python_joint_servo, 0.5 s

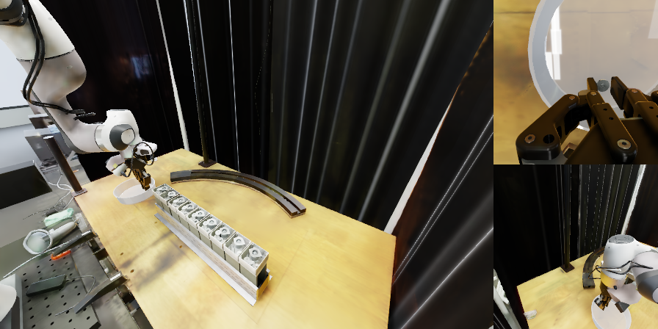R joints 23 32 7 -129 -15 160 41, 442 283 23, 0 0 -100, -4 100 0, 23. Camera 250 -518 501, 65 58 -48, 66 -75 -2
arm.servo_j([0.405, 0.557, 0.125, -2.252, -0.257, 2.795, 0.716])
arm.gripper.move(0.023)

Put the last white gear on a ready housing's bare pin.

arm.servo_j([0.379, 0.441, 0.162, -2.292, -0.219, 2.720, 0.689])
arm.gripper.move(0.000)
